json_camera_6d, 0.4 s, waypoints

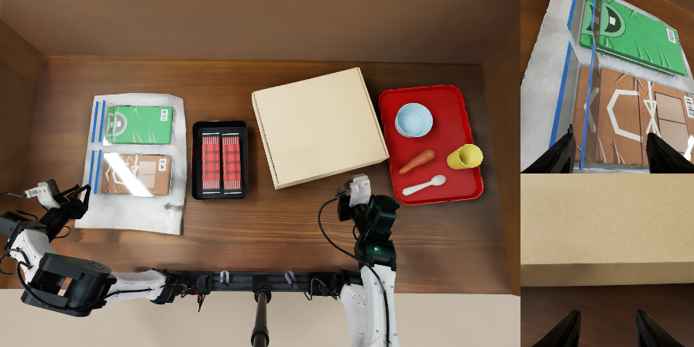R 249 46 923, -19 -60 78, 97 -22 6, 36. L -534 48 938, 24 -70 68, 90 -10 -42, 45. Camera 1056, 0 -18 -98
{"right": {"position": [0.249, 0.046, 0.923], "rotation": [-0.136, -0.772, -0.621, 0.973, -0.222, 0.063], "gripper": 0.036}, "left": {"position": [-0.534, 0.048, 0.938], "rotation": [-0.359, -0.710, -0.606, 0.902, -0.098, -0.420], "gripper": 0.045}}

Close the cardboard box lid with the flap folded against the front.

{"right": {"position": [0.248, 0.049, 0.909], "rotation": [-0.149, -0.742, -0.653, 0.968, -0.246, 0.058], "gripper": 0.036}, "left": {"position": [-0.540, 0.054, 0.909], "rotation": [-0.311, -0.685, -0.659, 0.923, -0.054, -0.381], "gripper": 0.046}}
